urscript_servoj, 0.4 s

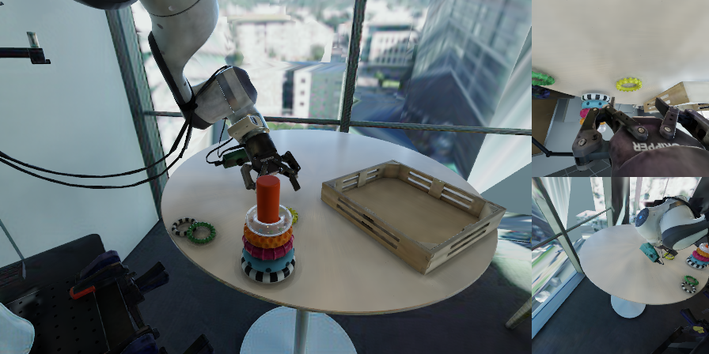R joints -11 42 31 -102 -65 97 150, 584 -22 50, -7 -76 -65, 99 -11 2, 88. Camera 202 -436 416, 54 69 -49, 78 -62 0
servoj([-0.1937, 0.7301, 0.5381, -1.7827, -1.1369, 1.6959, 2.6259])
rq_move(0)

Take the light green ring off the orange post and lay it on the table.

servoj([-0.1788, 0.6799, 0.5347, -1.7966, -1.0872, 1.6619, 2.5812])
